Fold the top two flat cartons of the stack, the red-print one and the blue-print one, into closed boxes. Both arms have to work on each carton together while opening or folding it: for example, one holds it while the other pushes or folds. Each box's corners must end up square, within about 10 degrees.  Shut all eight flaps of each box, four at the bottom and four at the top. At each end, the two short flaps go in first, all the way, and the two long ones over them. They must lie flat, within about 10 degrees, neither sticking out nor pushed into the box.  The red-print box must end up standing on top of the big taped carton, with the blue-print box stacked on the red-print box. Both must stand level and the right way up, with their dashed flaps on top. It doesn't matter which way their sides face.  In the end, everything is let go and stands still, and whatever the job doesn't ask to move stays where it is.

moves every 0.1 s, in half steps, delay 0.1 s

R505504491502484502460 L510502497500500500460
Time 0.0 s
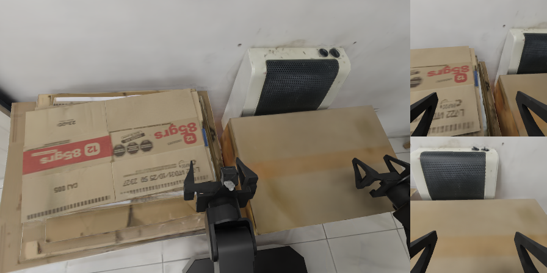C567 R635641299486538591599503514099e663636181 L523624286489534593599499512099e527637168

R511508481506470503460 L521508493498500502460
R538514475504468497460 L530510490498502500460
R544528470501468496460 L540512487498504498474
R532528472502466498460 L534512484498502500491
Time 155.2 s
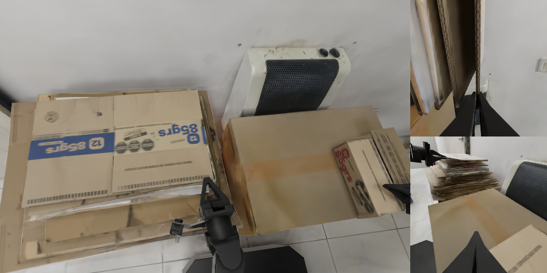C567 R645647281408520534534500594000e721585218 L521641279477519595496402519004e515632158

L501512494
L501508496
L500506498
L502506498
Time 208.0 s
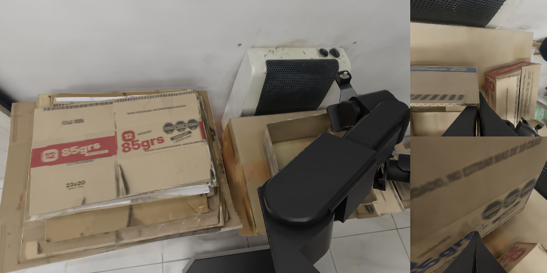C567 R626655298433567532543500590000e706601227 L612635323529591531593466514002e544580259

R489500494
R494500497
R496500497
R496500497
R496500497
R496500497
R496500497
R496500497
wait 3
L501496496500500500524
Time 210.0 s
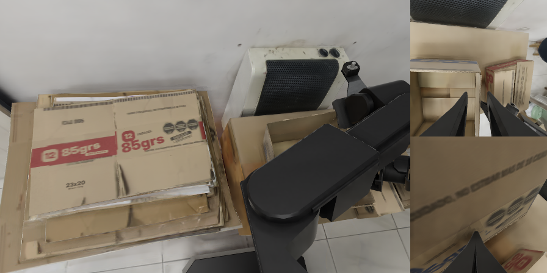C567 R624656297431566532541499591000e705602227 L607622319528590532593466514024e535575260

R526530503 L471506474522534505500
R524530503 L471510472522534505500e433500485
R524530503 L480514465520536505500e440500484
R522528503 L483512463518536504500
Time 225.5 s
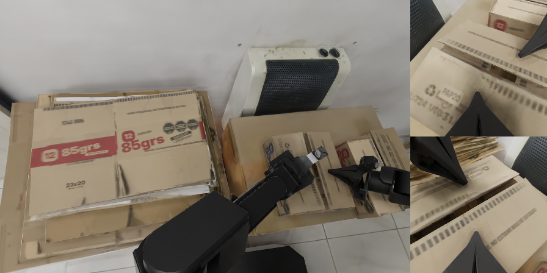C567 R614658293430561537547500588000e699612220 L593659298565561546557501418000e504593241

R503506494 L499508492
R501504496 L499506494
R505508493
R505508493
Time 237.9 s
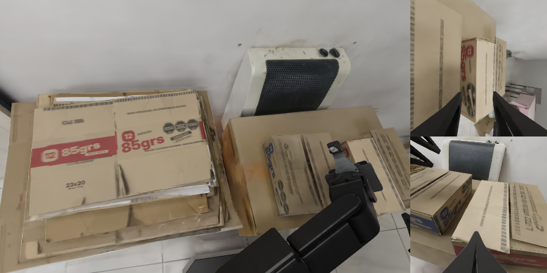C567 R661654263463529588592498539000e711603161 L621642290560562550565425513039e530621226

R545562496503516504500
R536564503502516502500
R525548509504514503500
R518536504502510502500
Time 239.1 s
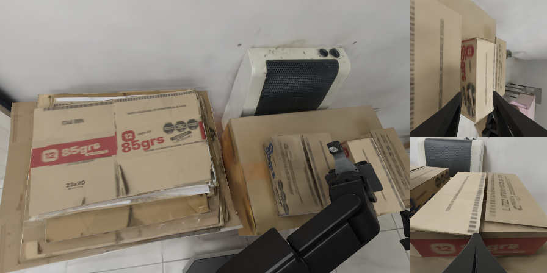C567 R671665268473522594596499528000e707609163 L621642290560562550565425513039e530621226

R496514501
R497516496
R497516494
R497514494
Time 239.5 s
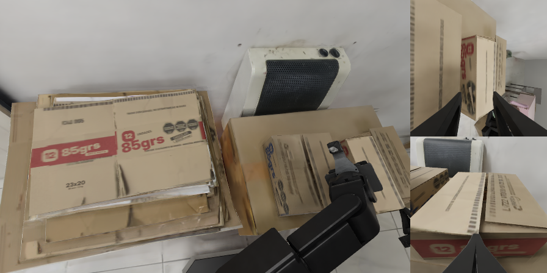C567 R671665269473522594596499528000e706610164 L621642290560562550565425513039e530621226

R497514494
R497514494
R497510496
R498504498
hold
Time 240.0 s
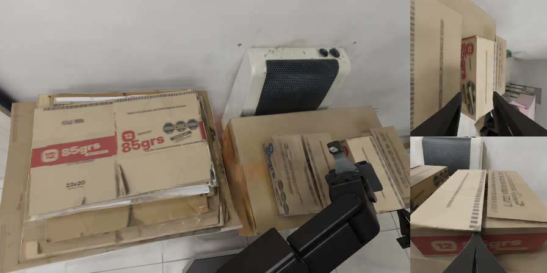C567 R671666269474523594596500527000e705611164 L621642290560562550565425513039e530621226

hold
R498490498
R498480498
R494468497
R495464495
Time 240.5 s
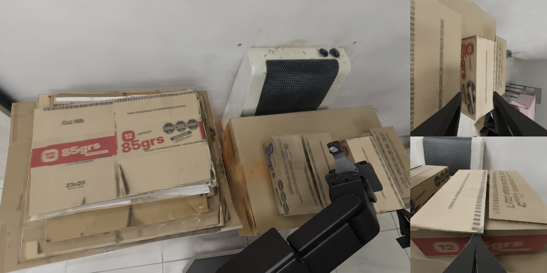C567 R669665269473524593596500527000e705611164 L621642290560562550565425513039e530621226

R497464492
R497462492
R490458501496496499500
R483454508494490497500
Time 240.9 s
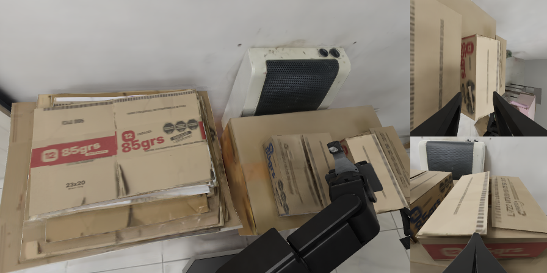C567 R667661268473525593596501527000e706610162 L621642290560562550565425513039e530621226

R478442513497488496500
R476436515495488495500
R481450509498492498500
R493466505504494499500
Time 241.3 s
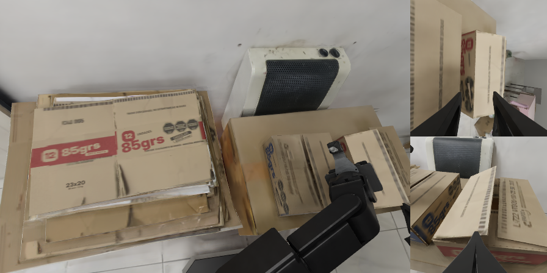C567 R662654270469531590595501533000e708608163 L621642290560562550565425513039e530621226

R506486503
R508492503
R510492501
R510492501
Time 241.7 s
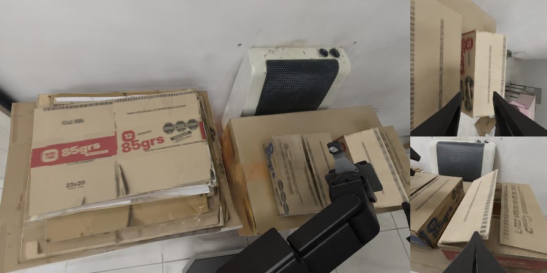C567 R661652270468531590594501533000e709607163 L621642290560562550565425513039e530621226

R506494501
R502494500
R500496500
hold
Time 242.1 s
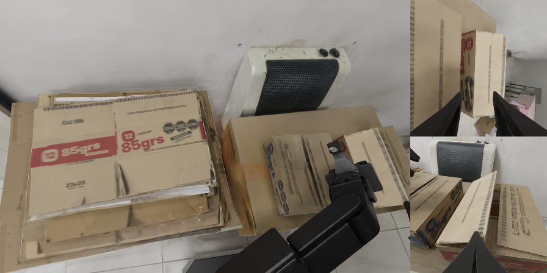C567 R662651271468531590594500534000e710606164 L621642290560562550565425513039e530621226

hold
hold
R511500506496488499500
R521500511494476497500
R541504522495472491500
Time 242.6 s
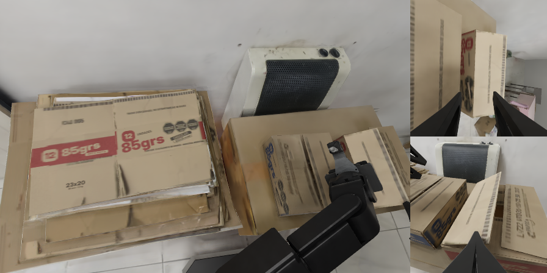C567 R661650270461531587591502541000e712604166 L621642290560562550565425513039e530621226

R547508527495476491500
R540506530495476493500
R537506525495474495500
R527520528497470492500
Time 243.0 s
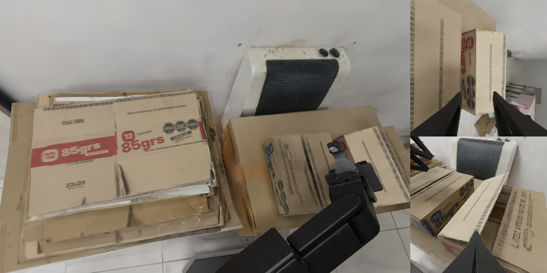C567 R667649273445535576581501559000e721595176 L621642290560562550565425513039e530621226

R515536526495468491500
R507546525495466491500
R509546523495466493500
R495534520497476494500
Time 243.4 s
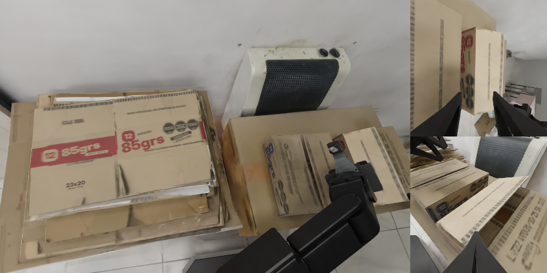C567 R667653276428538558563500578000e724592189 L621642290560562550565425513039e530621226

R480520515499486496500
R459512503498486498500
R451512502498486500500
R457490504501492504500
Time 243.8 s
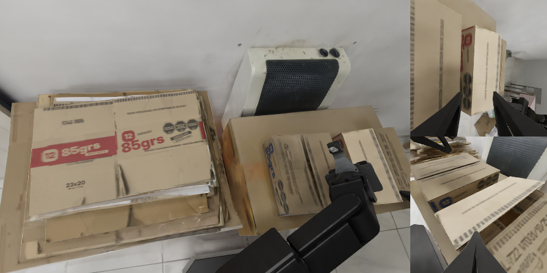C567 R664655278423541549553499585000e723592196 L621642290560562550565425513039e530621226

R466474501503496506500
R470460498503498508500
R476456495503498506500
R467452490
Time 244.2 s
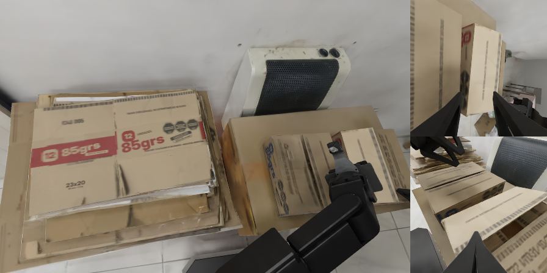C567 R658650279420537547550500586000e723592197 L621642290560562550565425513039e530621226

R451446487
R425458484500500498500
R416480483498502498500
R434496481498502502500
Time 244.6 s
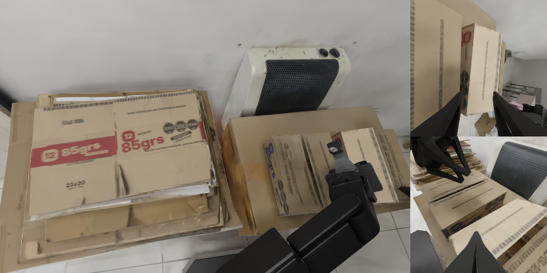C567 R651642278423541549553498585000e723591195 L621642290560562550565425513039e530621226

R432510481496502501500
R442524482491504495500
R438520482492502497500
R447512487e471544492
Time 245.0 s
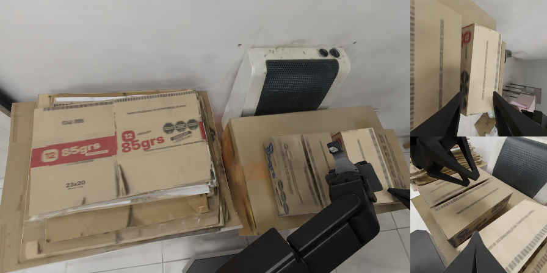C567 R643644277427546550556498583000e721596194 L621642290560562550565425513039e530621226

R461512493496502499500e475538493
R468518498494504497500
R470512496498502498500
R476508499
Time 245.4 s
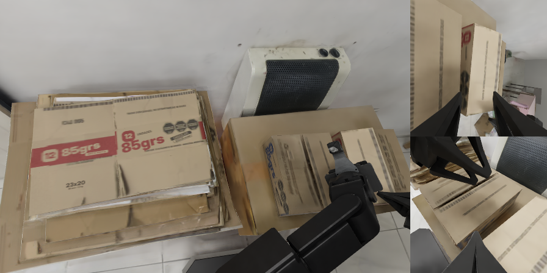C567 R638647275430551550558499582000e718601193 L621642290560562550565425513039e530621226

R472508496498500502500
R474512497496502499500
R470510498498502500500
R468508498498500500500
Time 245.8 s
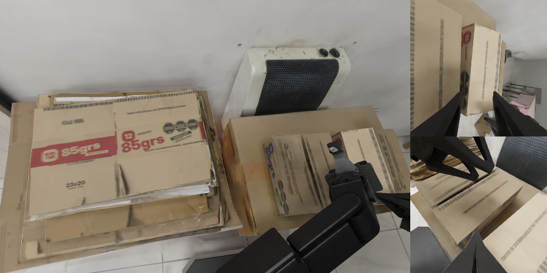C567 R637649275432553550559500581000e716602193 L621642290560562550565425513039e530621226

R472506500
R477500503
R481498504
R481500504
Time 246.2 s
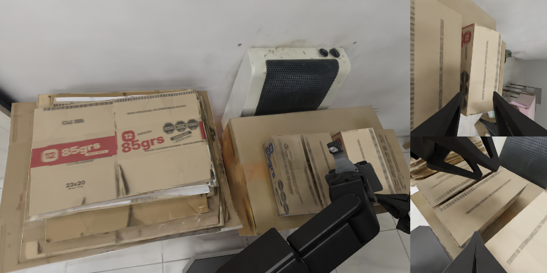C567 R635650274432555549559500581000e715604193 L621642290560562550565425513039e530621226

R482500502
R482500502
R486500502
R494498503
R498498502
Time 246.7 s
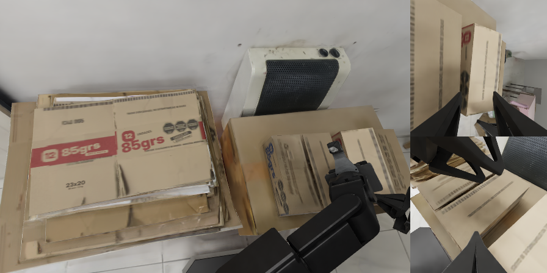C567 R633650275432554549559500581000e714605193 L621642290560562550565425513039e530621226

hold
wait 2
R527498510502494500500
R554496521502486502500
R582502537500490498500
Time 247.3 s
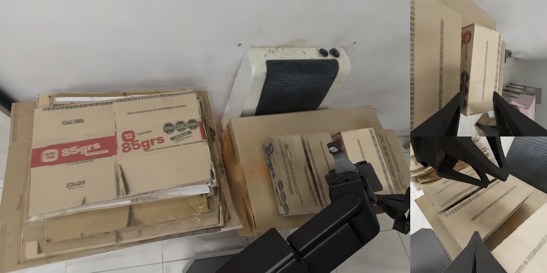C567 R632648274427551546554501584000e715604195 L621642290560562550565425513039e530621226

R602504548501492494500
R596502539500490498500
R591502541501492496500
R596502539501492496500
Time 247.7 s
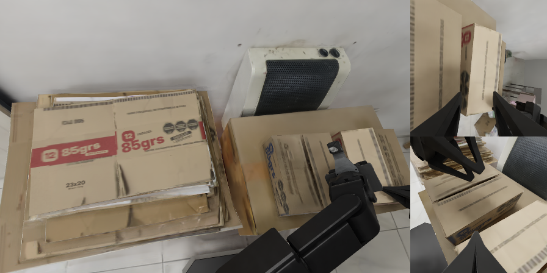C567 R644647280421548539545501589000e719597201 L621642290560562550565425513039e530621226

R594502539501490496500
R594504539501494496500
R589520540501488496500
R584542536499478496500
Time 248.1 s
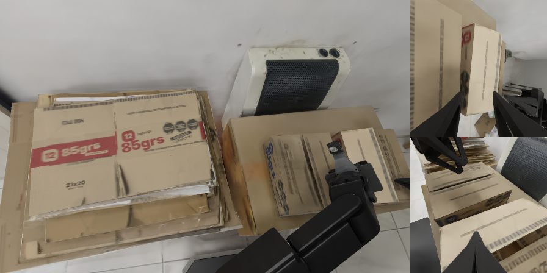C567 R656647285416545530533499594000e720592209 L621642290560562550565425513039e530621226

R569538542496488499500
R528544534496484501500
R496562512496470499500
R472548512494484501500
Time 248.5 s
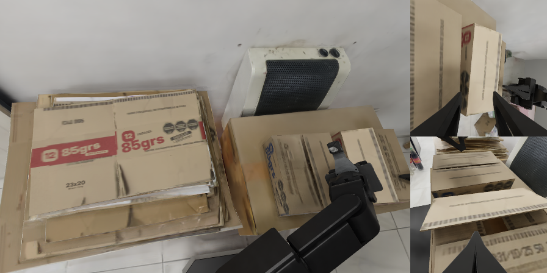C567 R665655289413546514515498599000e716590222 L621642290560562550565425513039e530621226

R466524512
R470512500
R468510500
R473506494
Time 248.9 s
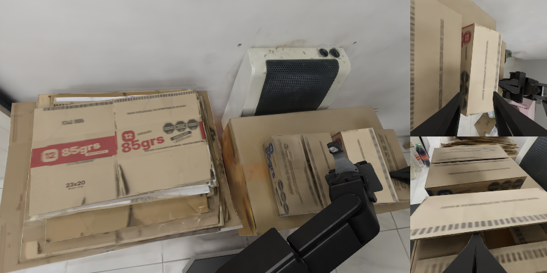C567 R659660292413548509510499599000e711593229 L621642290560562550565425513039e530621226

R481500491
R493488493
R495480493499502504500
R493474493
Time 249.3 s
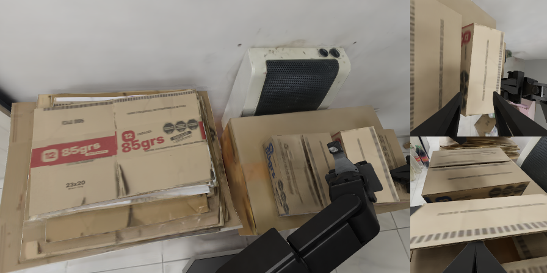C567 R654659292412547509510499599000e710595229 L621642290560562550565425513039e530621226

R497474492499502504500
R491464491499506508500
R489454490499510508500
R501470490501506504500
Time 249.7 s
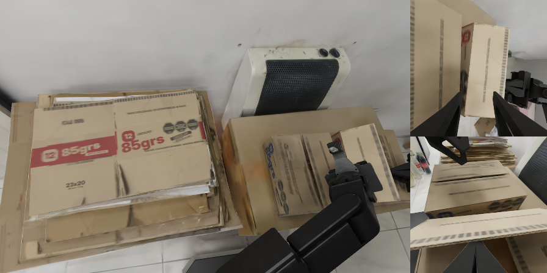C567 R649653292411543511513500599000e710596226 L621642290560562550565425513039e530621226

R513488492
R521500497
R521500497
R521500497
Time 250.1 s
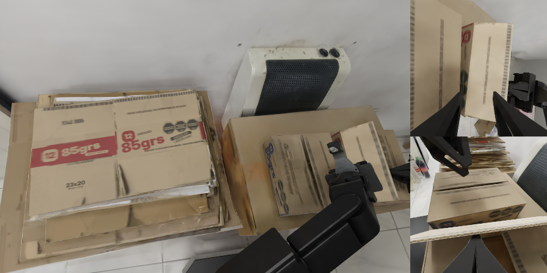C567 R648650291410541512513499599000e711597224 L621642290560562550565425513039e530621226

R519502496
R512502498
R504500499
hold
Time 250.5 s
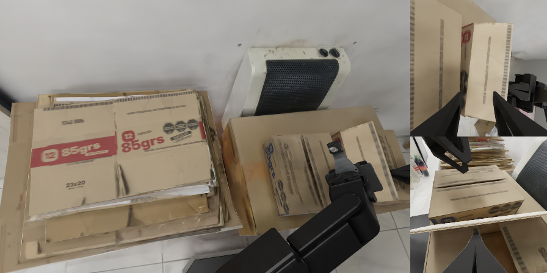C567 R650650291410542513514499599000e712596223 L621642290560562550565425513039e530621226

hold
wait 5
R476482499500504500500 L497502506509510507461
R452464498498508498500 L494502511516520514461
R456470494 L486504514514514514475
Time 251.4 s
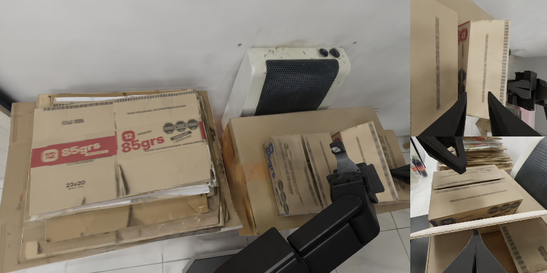C567 R649648291412544515518501598000e712597222 L622642289562561549567426507016e530620227

R446482493502506498500 L479508521514510514495
R436490497501514492500 L484512514518518517500
R422492483499512496500 L484512516519522521500
R419500485497512496500 L479510523521522523500
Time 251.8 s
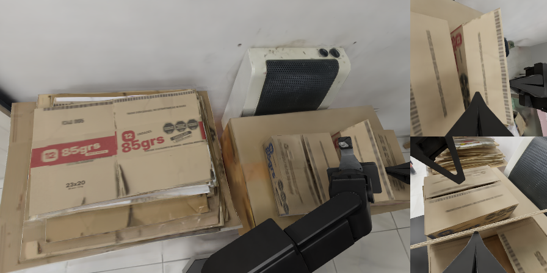C567 R642645291417550524527499596000e713599216 L622641291563560548573432489000e526614232

R455502492497518496500 L481510524521520521500
R489498494497522496500 L481512518520520519500
R514502498495524493500 L479514517518518519500
R518500502495524493500 L479514519517518521500
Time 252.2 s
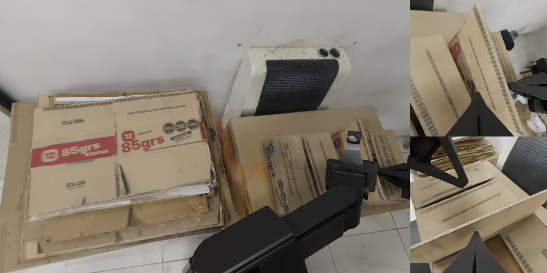C567 R638646291425556535542500591000e712603211 L621641294564560548576444468000e522607238

R525498505495526491500 L481510522518518519500
R528498504493528489500 L481508522518518519500
R528498504493526489500 L479510521518518519500
R524496503495526491500 L479512519520518519500
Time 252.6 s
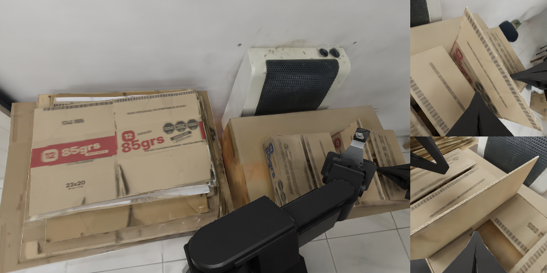C567 R645647292438564546560501580000e713604206 L620642296565561546575458450000e520601243

R515508508495526493500 L479510521520518519500
R501522504495526495500 L479510519518518519500
R493534507492526497500 L479508523518518519500
R481536504492526501500 L479508523518518519500
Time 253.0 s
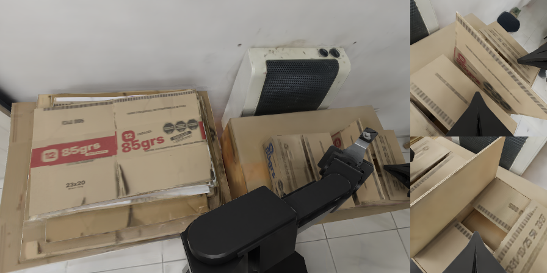C567 R651650295454570554575498566000e713605202 L619642298565561545570473434000e519596246

R483534506494524501500 L479510523518516519500
R485528504494520501500 L479510519516512514500
R488524502494516499500 L479508517513510512500
R486514502498510502500 L482508514507506509500
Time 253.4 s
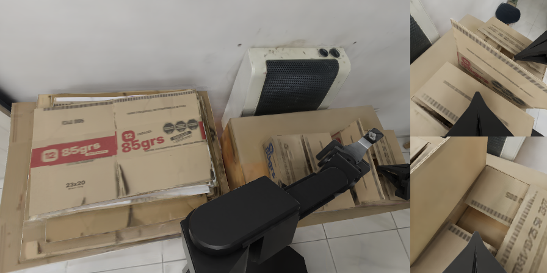C567 R652655296465574558585499552000e707611201 L618643300565562544563488424000e519591249

R486514502498508502500 L484506516505504509500
R488516502498512502500 L486504514507506507500
R488520502496512501500 L486504514509506509500
R486522500496512501500 L486504514509506509500
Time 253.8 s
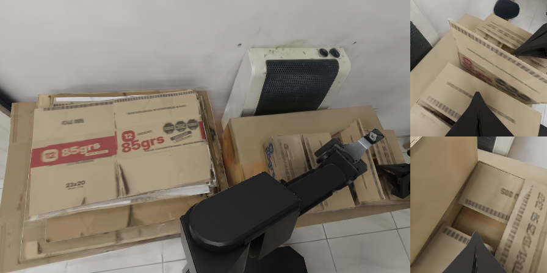C567 R653657297470575559589499546000e705614201 L617643301565563543559494420000e519589251

R488520502496510501500 L486504512509506507500
R486516500498506502500 L488504513505502505500
R488512500 L488504511
R488510498 L489504509
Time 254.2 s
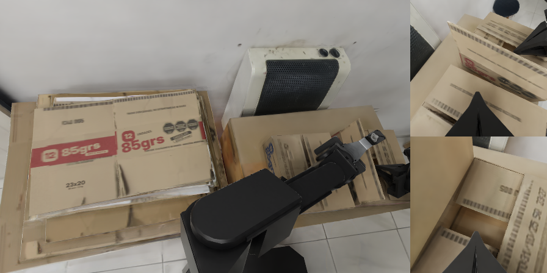C567 R653659297474576560591499541000e703616200 L617643302565563543557499418000e519587251

R486510498 L489502507
R486510498 L489502507
R490510499 L491502507
R496506499 L493502505
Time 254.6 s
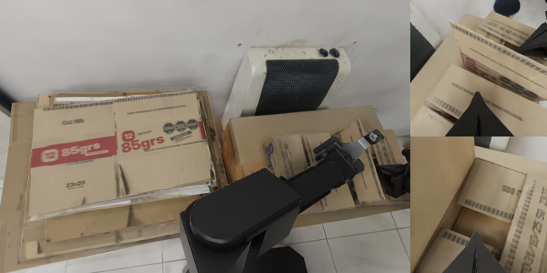C567 R651659297474576560591500541000e702617200 L616643302564563544557499418000e519587251

hold
hold
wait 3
R503506506492510499500
R506512513484522496500
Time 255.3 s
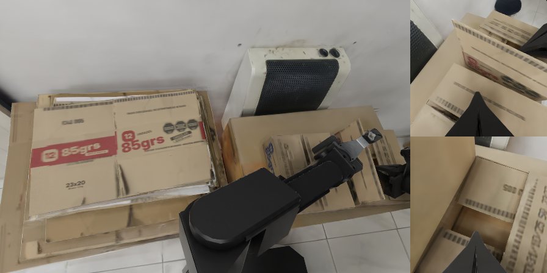C567 R652660297475577559592500539000e701617201 L615643303564563544557499418000e518587251

R499510522482524498500
R493500533486522498500
R500502532486524496500
R500510526484524496500
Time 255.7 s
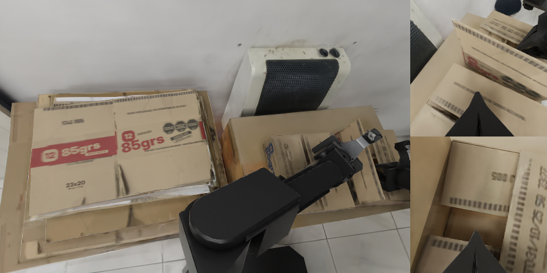C567 R654664299488585551598501521000e695621205 L615643303564563544557500418000e518587251

R493516523492512499500
R493518523
R500512512
R499512510
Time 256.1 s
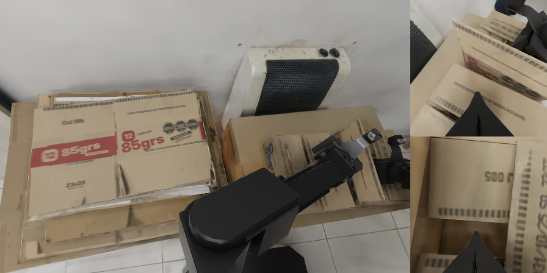C567 R654668302494588547599500513000e690623209 L615643303564564544557500418000e518587251

R492508515
R492510517
R492502515
R494496517
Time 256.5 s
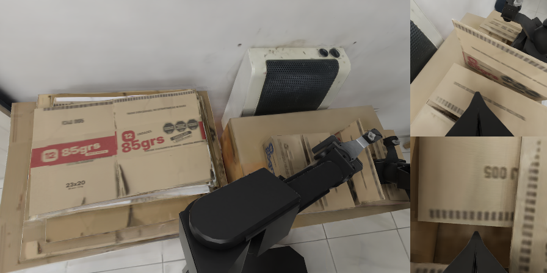C567 R654672303494588546599500513000e689623210 L615643303564564544557500418000e518587251

R493492521
R493492525
R493490525
R493492519
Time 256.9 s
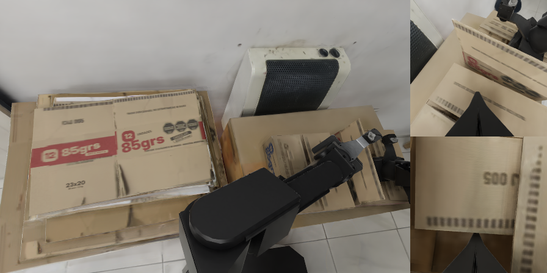C567 R654672305494588546599500513000e689623211 L615643303564564544557500418000e518587251

R492492513
R492492511
R492490511
R492488511
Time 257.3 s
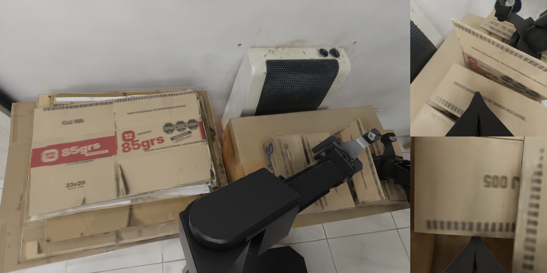C567 R654672305494589546599500512000e688623212 L615643303564564544557500418000e518587251

R494488511
R495490509
R497494506
hold
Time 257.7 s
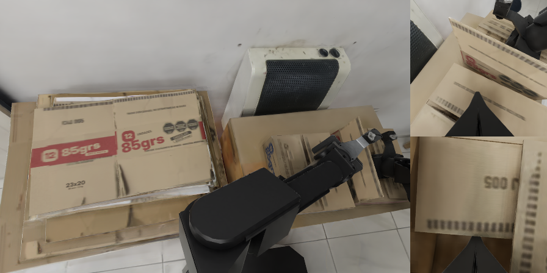C567 R654671307494588547599500513000e688623213 L615643303564564544557500418000e518587251

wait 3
R500494500
R500488500
R500486500
R502482500
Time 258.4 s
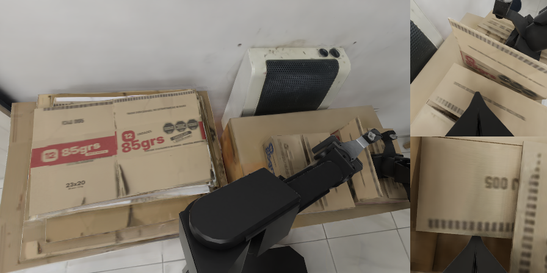C567 R653671307494588547599500513000e688623213 L615643303564564544557500418000e518587251

R504480501
R506480501
R508486501
R510490501
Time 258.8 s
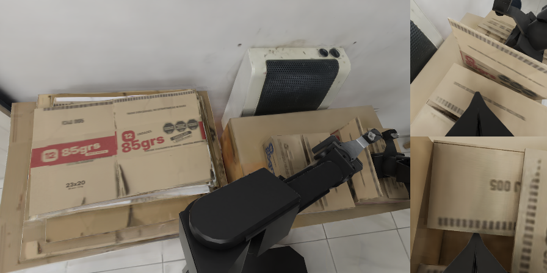C567 R652669306493588547599501514000e688623213 L615643303564564544557500418000e518587251

R510492501
R510492501
R510494501
R512494502
R508496501
R508496499
R508498499
R508500499
